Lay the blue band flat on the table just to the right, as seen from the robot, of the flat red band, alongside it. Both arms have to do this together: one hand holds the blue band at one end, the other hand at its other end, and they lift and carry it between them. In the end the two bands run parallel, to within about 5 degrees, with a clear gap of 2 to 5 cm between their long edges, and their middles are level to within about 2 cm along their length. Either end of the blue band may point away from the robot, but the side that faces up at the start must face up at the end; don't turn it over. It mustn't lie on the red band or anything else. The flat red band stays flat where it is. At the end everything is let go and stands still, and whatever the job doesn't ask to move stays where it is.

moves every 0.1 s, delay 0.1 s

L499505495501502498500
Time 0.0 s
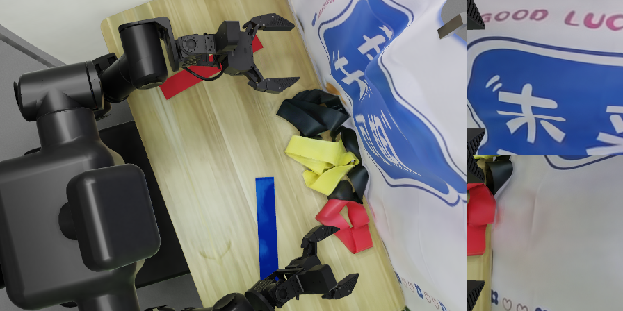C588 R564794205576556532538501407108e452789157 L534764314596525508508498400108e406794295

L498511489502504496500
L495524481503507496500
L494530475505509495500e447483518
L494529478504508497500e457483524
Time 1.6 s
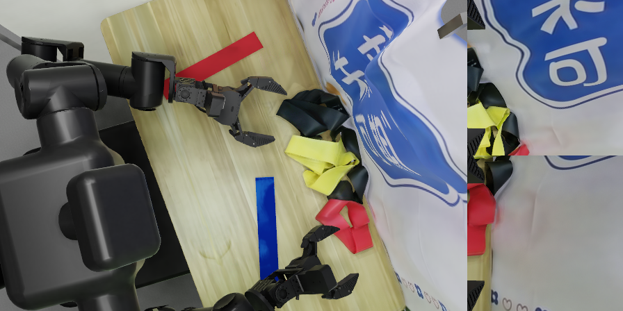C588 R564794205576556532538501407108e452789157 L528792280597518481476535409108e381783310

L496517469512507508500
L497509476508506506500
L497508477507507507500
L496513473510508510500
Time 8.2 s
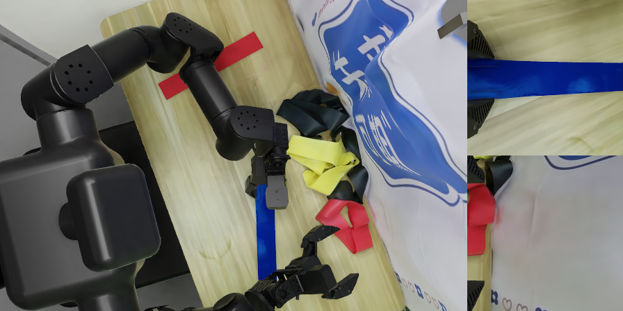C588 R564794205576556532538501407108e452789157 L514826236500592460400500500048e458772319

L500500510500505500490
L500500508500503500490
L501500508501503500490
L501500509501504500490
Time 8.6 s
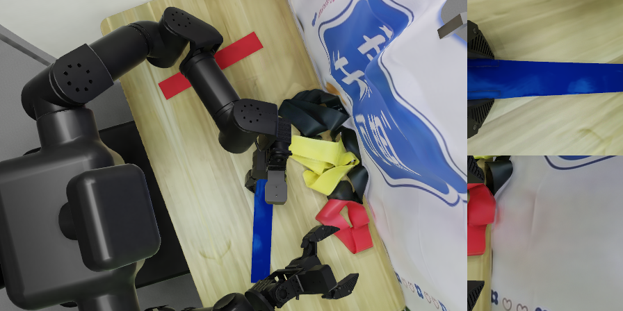C588 R564794205576556532538501407108e452789157 L513826239498592460400500506048e457770322

L501500507
L501500504
L501500502
L501500502
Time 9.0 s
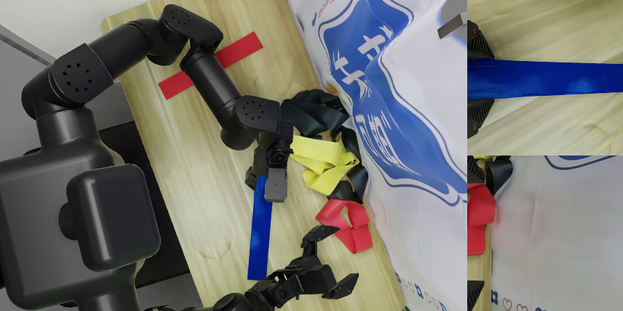C588 R564794205576556532538501407108e451789157 L514826240497592461400500509048e458769323

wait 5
Re499500500
R500500500501499500500e498500499
R501500499502498499500e495500497
R502500497502498499500e493499495
R501501497503497499500e491499494
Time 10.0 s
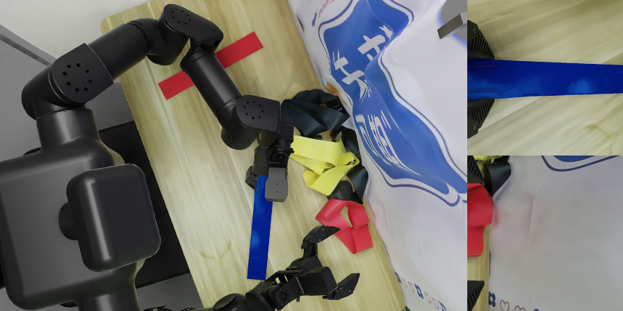C588 R565794206576555534540502408108e450789157 L514826240497592461400500509048e458769323

R501499495503496498500e489499492
R499500494503495498500e486498491
R499499494503494497500e485498490
R497500493502493496500e483497489
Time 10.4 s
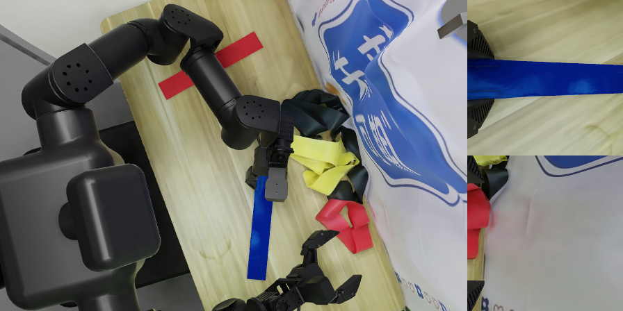C588 R565792205575550542546505411108e446789154 L514826240497592461400500509048e458769323

R493501493500491496500e483496489
R489502493499489497500e483496488
R486502492498488497500e483495488
R483504491496487497500e482494488
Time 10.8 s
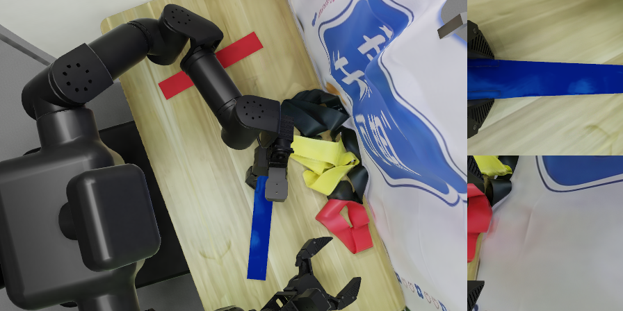C588 R562791203571545554559503419108e439787150 L514826240497592461400500509048e458769323

R478507492494486498500e482493488
R473510492493484499500e482493487
R468513491491483500500e482492487
R465517489490483501500e482491488
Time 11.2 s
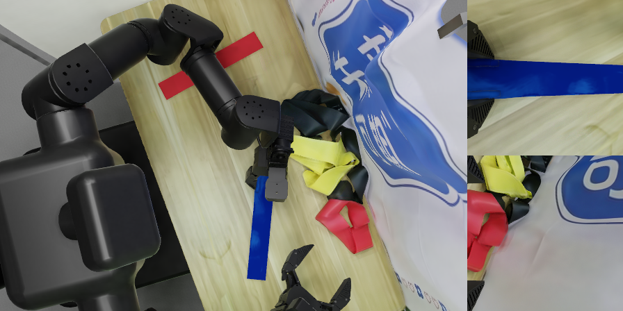C588 R552793201559548565576494435108e433785145 L514826240497592461400500509048e458769323

R461520489489483503500e483491488
R459523485488483505500e484491489
R458523484488483505500e485491489
R458523481488484506500e486490490
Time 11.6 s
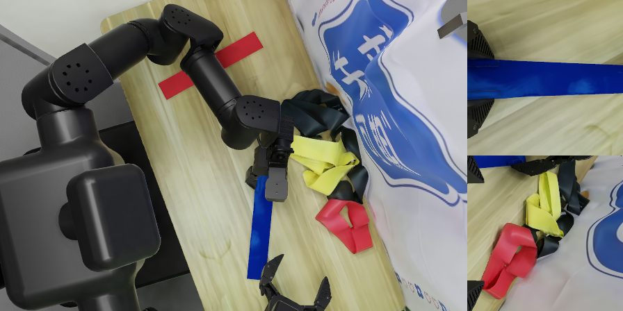C588 R535801197539561569590490458108e426782141 L514826240497592461400500509048e458769323

R457523480488485508500e487491491
R460521479488487508500e489491492
R464518479489488507500e490492493
R468515480491490507500e491493494
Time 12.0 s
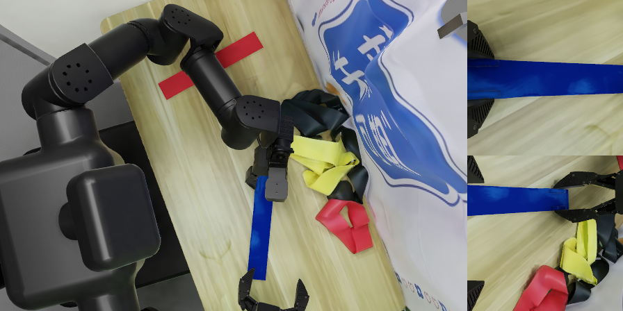C588 R518809190518575564598494479108e422778137 L514826240497592461400500509048e458769323

R474512483492492506500e493494495
R480509487494494504500e494495496
R488505492496497503500e496497498
R494502495e498498499
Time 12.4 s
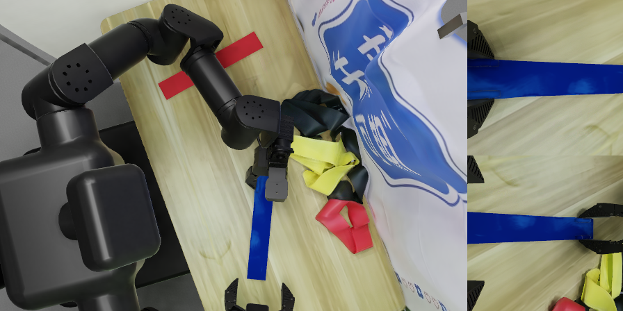C588 R509814184507581558599499490108e419776136 L514826240497592461400500509048e458769323

R498500499
hold
R498500499
R498500499
R498500499
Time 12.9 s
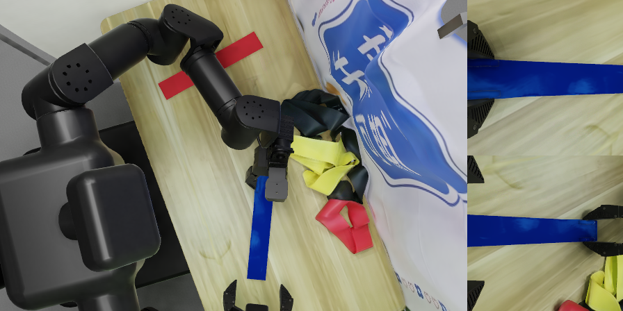C588 R508814183506582557599500490108e419776135 L514826240497592461400500509048e458769323

hold
hold
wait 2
R500509504502500499478
R501517508504500499478
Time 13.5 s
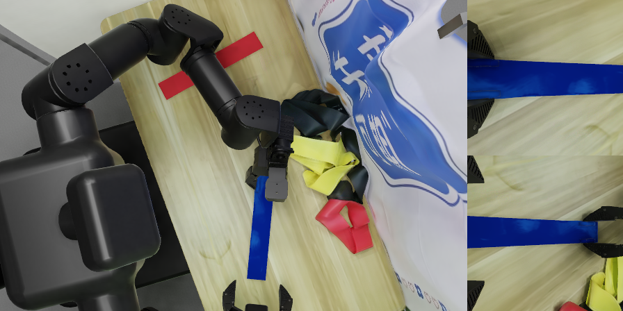C588 R508814183506582557600500490107e419776135 L514826240497592461400500509048e458769323

R498521510504500501461e497492490
R499518509503500501471e500489483
R497515506502500502483
R498512506501500501494
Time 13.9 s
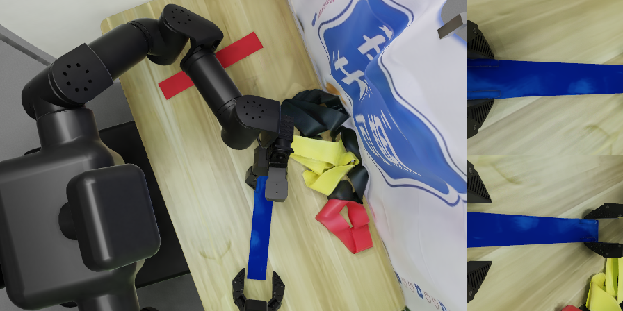C588 R509821187506579561600500490070e418774133 L514826240497592461400500509048e458769323

R499509506e502495491
R499507506e503494490
R498508504
R499505504
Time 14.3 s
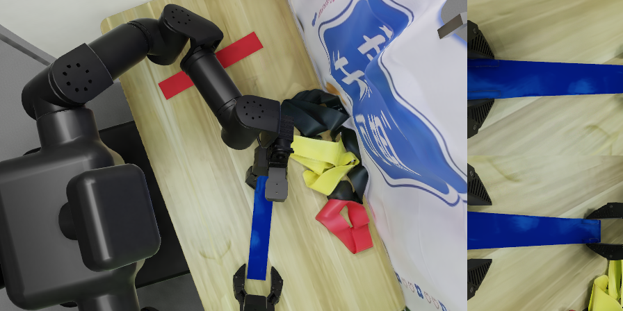C588 R509824189506579561600500490067e418772131 L514826240497592461400500509048e458769323

R500505504
R501506504
R501505503
R501502502501500500460
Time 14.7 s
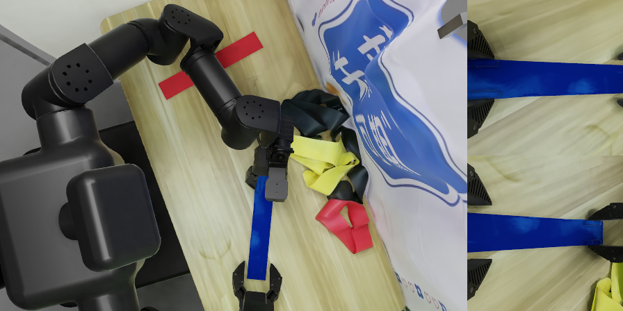C588 R508826190506579561600500490067e418773131 L514826240497592461400500509048e458769323

R501500502500500500460
R501501500500501500460
R500500500500500500460
R500500500500500500460
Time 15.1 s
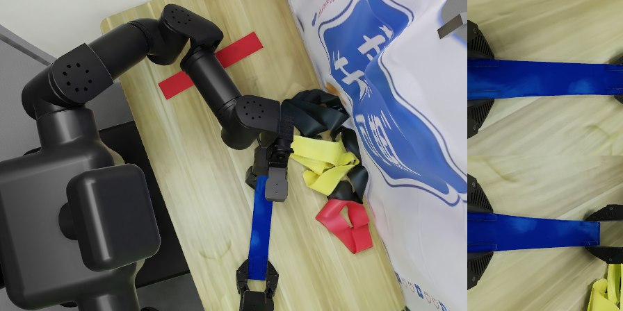C588 R508825191506578562600500491048e418773131 L514826240497592461400500509048e458769323

R501500500500500500460
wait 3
R502495499500501500490 L500495500
R502490498500502501490 L500490500
R501483499 L500482501
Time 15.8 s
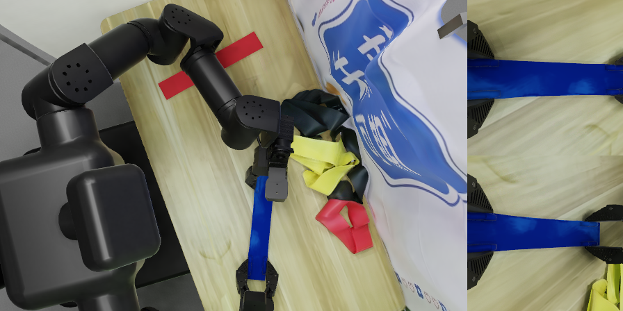C588 R508824191505578562600500491048e419773131 L513825241496592461400500509048e458769323

R500479500501502501490 L500477502500501500490
R498480501503502502490 L501478503500502500490
R497484502504503503490e502496494 L501483503500503499490
R496490503505504505490e500495494 L499489505500503499490
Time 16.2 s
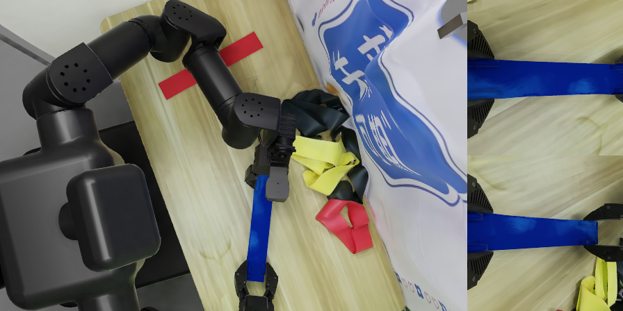C588 R507817191505576564599504489048e419773131 L513818241495592461401499511048e460766324

R493495503505504506490 L498492505500503500490
R492499504505504506490 L498496505501503500490
R492500505505504506490 L499497506501504500490
R492500506506505507490e495498500 L498499506501504500490
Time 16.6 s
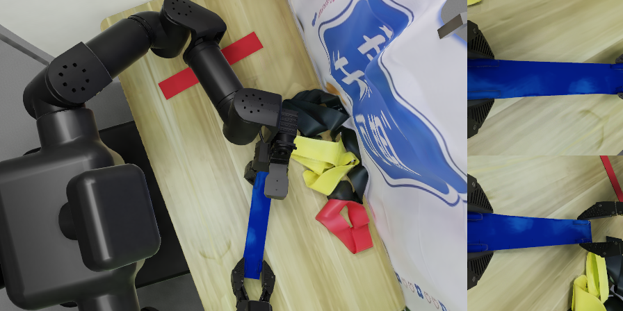C588 R505814194502572570598512484048e418772130 L512816243494592462401499515048e460764326

R492500506506505507490e495496499 L498499507501503500490
R491501505505504507490 L497499506500504500490
R491501506505505506490 L497498507500504500490
R491501507505505506490 L498498508501503500490e502490509
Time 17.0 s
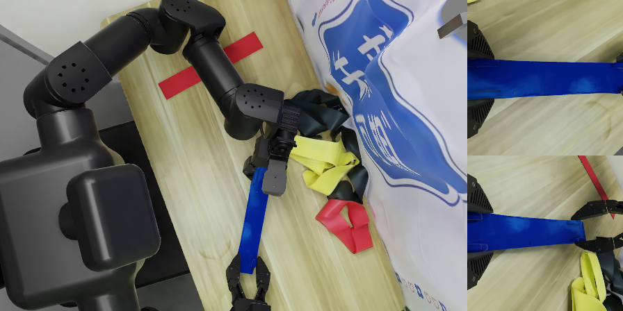C588 R501814197500566576595523480048e416772131 L511816246491593464402499520048e460763328

R491501508505505507490e493498502 L498498508501503500490e502488509
R491501509505505507490e495497501 L499498509501504499490
R490501509505505507490 L499499509501504499490
R490501510505505507490 L498499510501504500490
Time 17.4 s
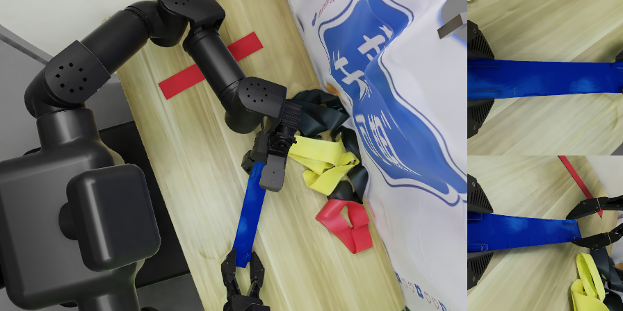C588 R498814200500560580591533476048e413772133 L510815249490593465403499525048e460760331

R491501511505505507490 L498499511501504500490
R491500512504505507490 L499499512502503500490
R491500513504505507490e495498501 L499499512502503500490
R491500514504505508490e496497499 L499499513501504500490e500488509
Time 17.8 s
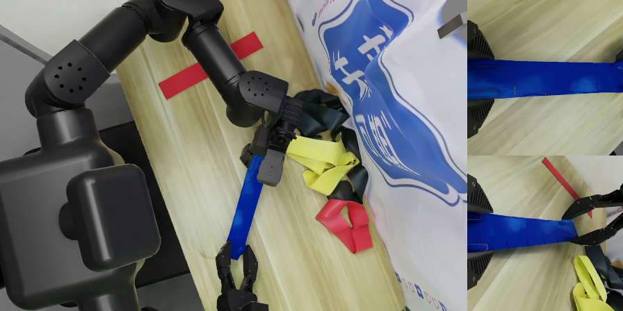C588 R495814205500554584586543472048e411773137 L509815254488594467405498530048e459758333

R489501514504504508490 L498499513501505500490e500487510
R490500517504504507490 L500499515502504499490
R490500518503505508490 L499499516502504500490
R490499520503504509490e500502504 L499499519502504500490
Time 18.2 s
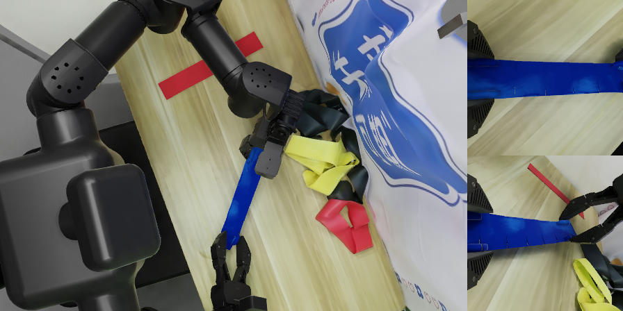C588 R491814212500549587579554469048e409773139 L508815259485594470407497536048e458754337

R491499522503504508490e502503503 L500499520502504500490
R491500523502503508490 L500499521502504500490
R490499526501503509490 L500499523502504499490e497486511
R491498527501502508490 L501499525502504499490e496484511
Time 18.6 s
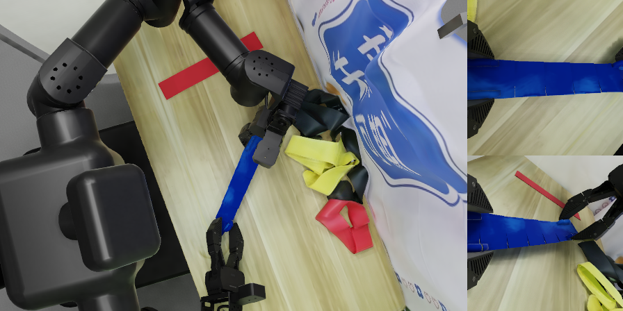C588 R487814220499547588569564467048e410775142 L507815267483595473409496542048e456752340

R492497528501501508490e512512511 L502498525503505499490
R493499528500500508490e516513511 L502499525503504499490
R494499528499499507490 L502499525502504499490
R494498529499499506490 L503499526502504499490
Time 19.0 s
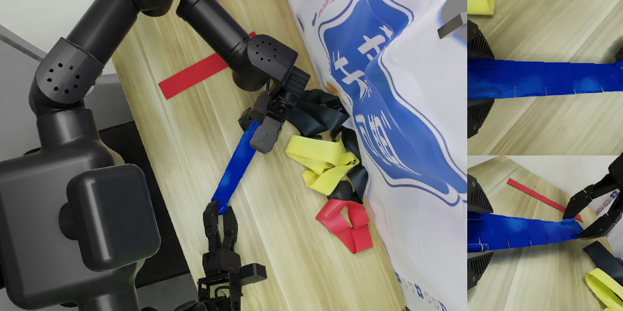C588 R484814231495547588561571465048e415780148 L507815276482596477413495548048e455747344

R493497529499499505490 L503499525503504499490
R494498529498499505490 L503499525503504499490e498487507
R493498529497498506490e538508487 L503500525502504499490e498486507
R496500526495498506490e544508486 L503499523502505499490
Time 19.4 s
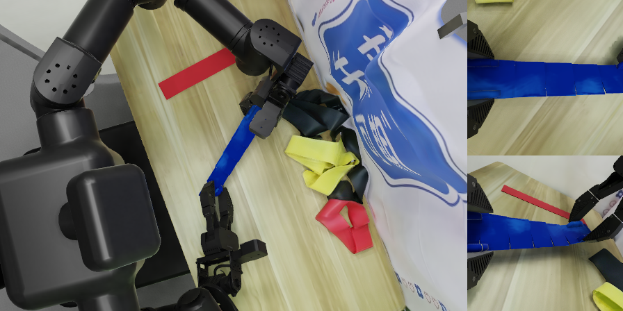C588 R482814243491548587556575465048e421785154 L508815286481596481416494554048e453744346

R495500528494497506490e544509496 L504500524502504498490
R493499531494497506490e540510508 L505499525502504498490
R492499533494497505490e534510518 L505500525502505499490
R490500532494497504490e528508519 L505500524502505498490
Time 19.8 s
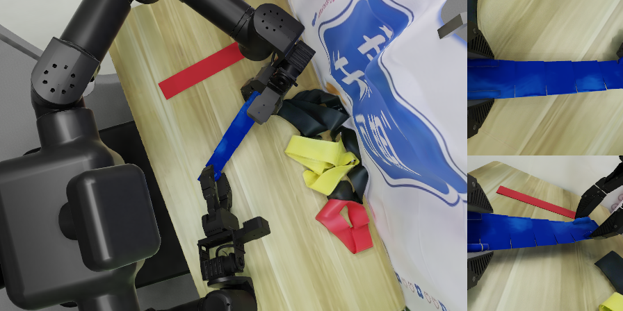C588 R481814253487553584552575460048e434788154 L508815295481597484420494560048e452741348

R490499531495497503490 L504500523502505498490e500490504
R490499529495498502490 L504499521502506498490e501489503
R490498530495499502490e524501504 L505499520502506498490
R489499529494500501490e523500501 L504501519501507498490
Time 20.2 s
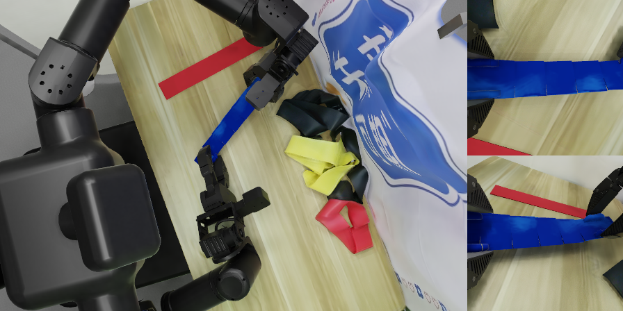C588 R478814265484560578549574454048e442790161 L510815304482598488425494566048e452739349

R488502526493500500490 L503502516500508499490
R486500528494501500490 L503503515501508498490
R486500528494503499490e507502514 L504504514501508498490
R485502526494504498490e505501509 L503506511500508498490
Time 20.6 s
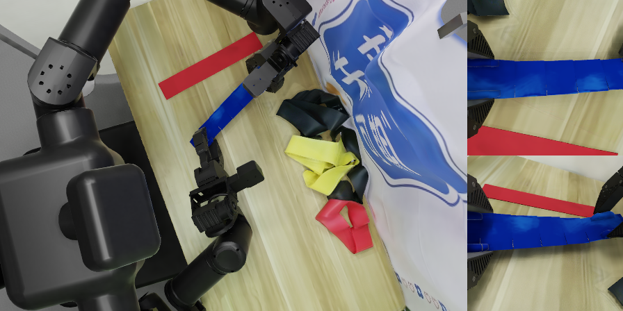C588 R475815276487568572547568445048e447791165 L510816311483598491433495574048e452738349

R486504522494504497490 L503507507500508498490e506494498
R485502520495505498490 L502508505500509498490e507494497
R486502519496506498490e497501511 L502508505500509498490
R486503517496506498490e501500506 L501509503499508499490
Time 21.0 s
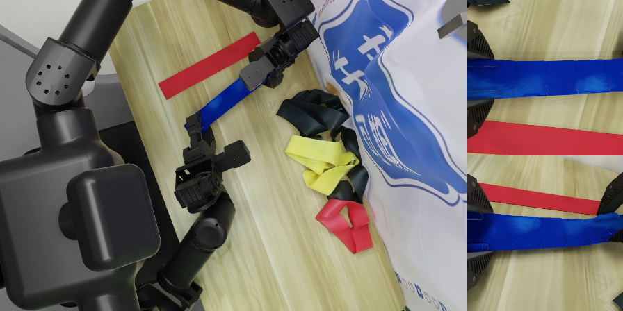C588 R472818284496575566545561434048e446791171 L511820315485599493442497581048e454737348

R487504514496505497490 L501508501499507499490
R489502510498502499490 L501506500500504499490
R489502508498502500490e507500502 L500505498500503500490
R491503507497503499490e511500501 L501505499500504499490
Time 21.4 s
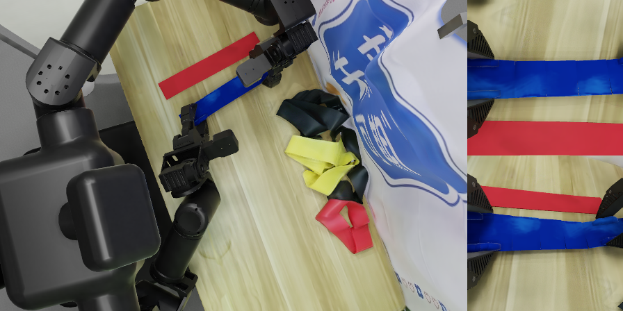C588 R470819289503578563541556428048e445791173 L511822316485599494449498586048e455737347

R491502505 L501504498499503499490
R492502504499501499490 L501503499499502500490
R493502504 L501503499500502500490
R493503503e516499497 L501505498
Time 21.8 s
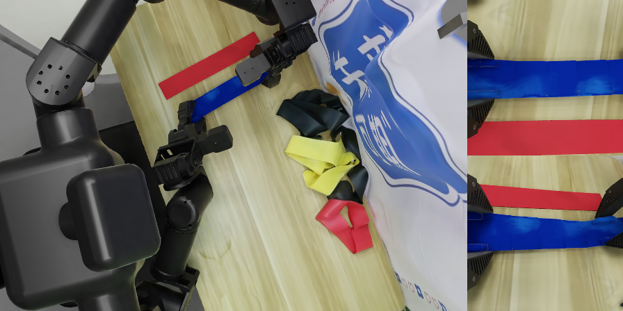C588 R469820290508579560540553425048e448791173 L511824316485599494452499587048e456738346

R494506502e522499493 L501507498
R496505500 L501505498
R495503500 L500504498
R496503501 L500504498
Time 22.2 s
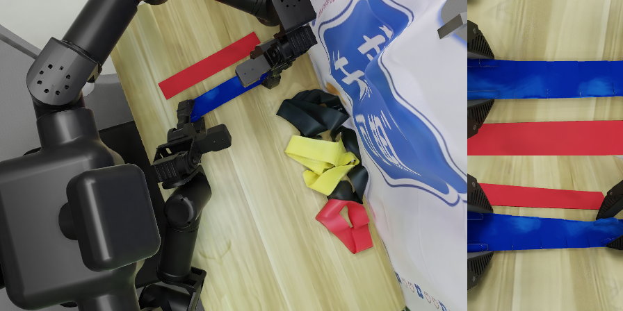C588 R468822291508579560539553425048e453791172 L511826316485599494452498588048e457739346

R496503501e511499498 L500503498
R496502500e511499498
R496500500
R496500500
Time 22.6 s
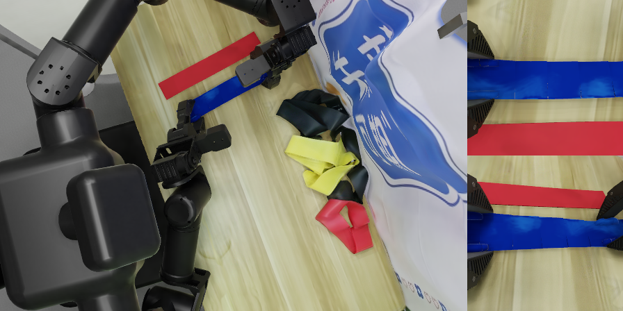C588 R468822291508579560539553425048e455791171 L512826316485599494452498588048e457739345

R496500500
R496500500
R496499501
R497499501
R498500500
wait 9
R499500500499500500515 L500499500500500499515
R499500500499500500515 L500499500500500499515
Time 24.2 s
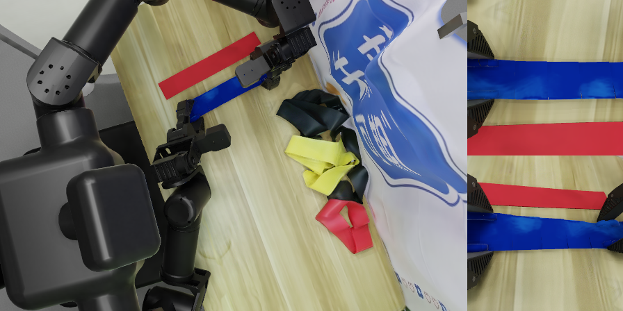C588 R467822291507580560539553425049e455791171 L511827315485599494453498588048e457739345

R499500501500500500513 L500500501500500500513
R505500500500502499506 L499500500499501501506
R505500500
R503500500
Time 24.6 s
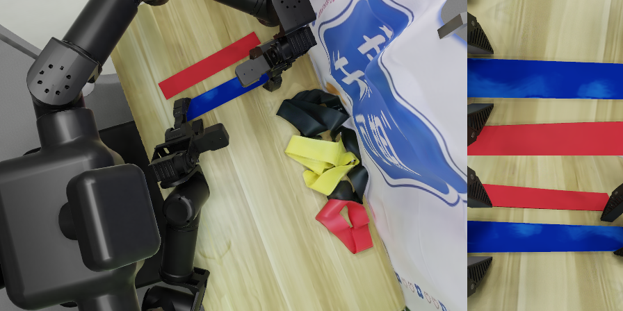C588 R466822291507580560540553425061e455791171 L512826315486599493453499588061e457739345

R502500500
hold
R501495498500500500507 L500495500500500500507
R500490497500500500507 L501490500500500500507
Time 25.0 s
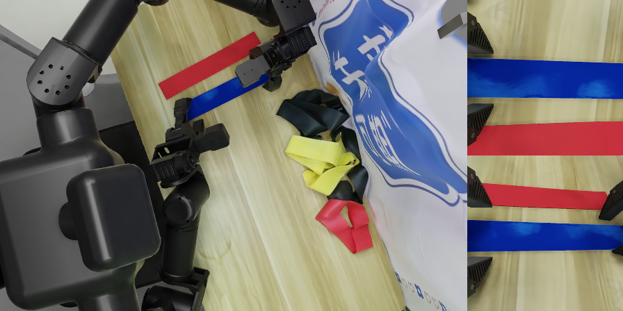C588 R467822291507580560539553425062e455791171 L511826315485599493453499588062e457739345

R499480494501500500505 L502480501500500500505
R499473492e514498497 L503472502
R499469491e518497498 L504468502
R500468491 L504467501
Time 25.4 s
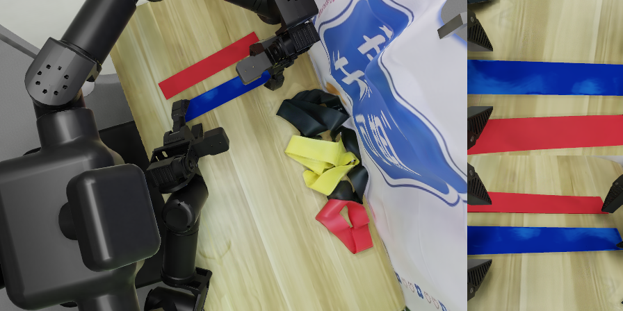C588 R466814288507580560538553424068e457790171 L512818316485599494453498588067e456736347

R499480495 L503480501
R500492499 L502493501
hold
hold
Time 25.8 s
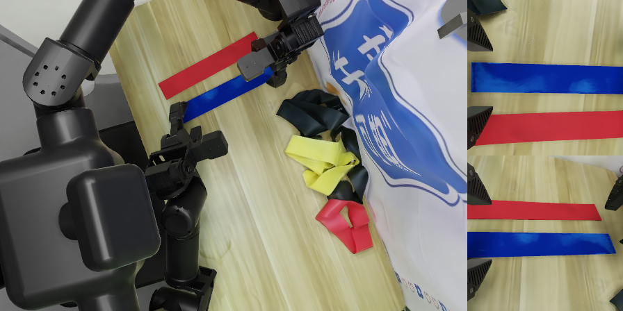C588 R466808286507580560539553425068e459790171 L513811316485599493453499588067e456733348

hold
hold
hold
hold
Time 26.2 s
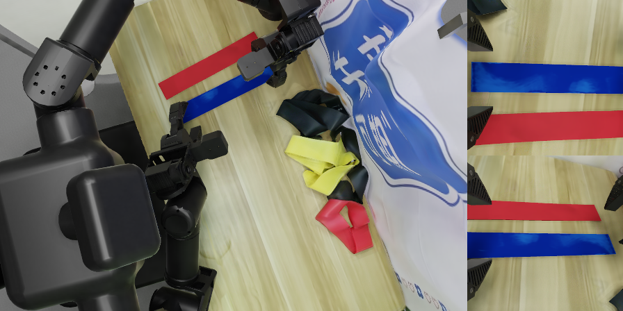C588 R466808286507579560539553425068e460790171 L513811316485599494453499588067e456733348

hold
hold
hold
hold
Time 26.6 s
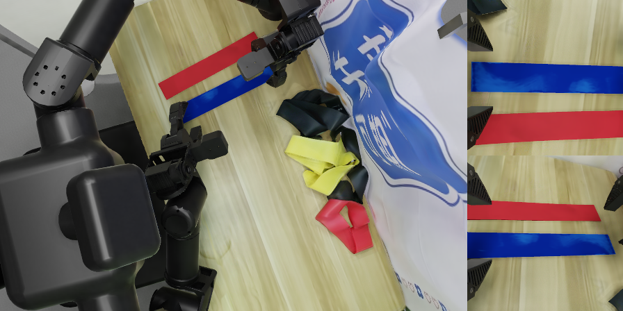C588 R466808286507579560539553425068e460790171 L512811316485599494453499588067e456733348

hold
hold
hold
hold
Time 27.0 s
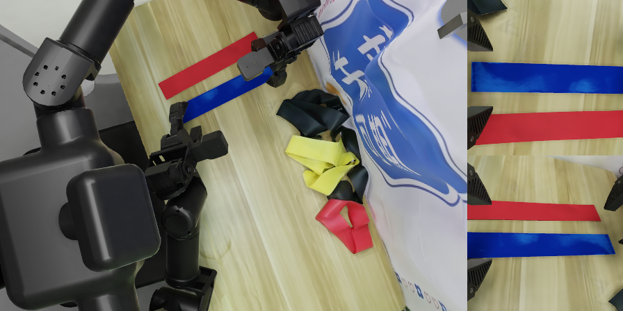C588 R466808286507579560539553425068e460790171 L513811316485599494453499588067e456733348

done
